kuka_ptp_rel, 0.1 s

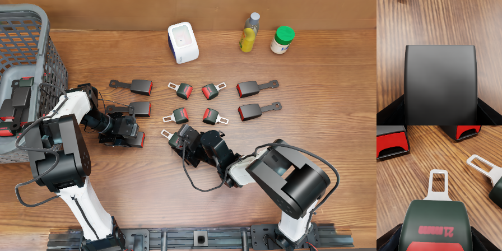R joints 40 113 33 45 -12 -9, 302 53 13, 49 69 -54, 82 -58 0, 51. L joints 11 122 77 -62 31 115, 322 221 16, -15 -55 -82, -98 20 4, 49. Camera 35 46 888, 35 -3 -94, -4 -100 1

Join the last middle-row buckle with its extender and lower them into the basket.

R: PTP_REL {A1 0.01, A2 -4.57, A3 -0.20, A4 -1.66, A5 -0.80, A6 -0.52}
R: GRIP(30.4)
L: PTP_REL {A1 0.01, A2 -4.06, A3 -0.26, A4 -0.89, A5 1.11, A6 -0.23}
L: GRIP(30.3)
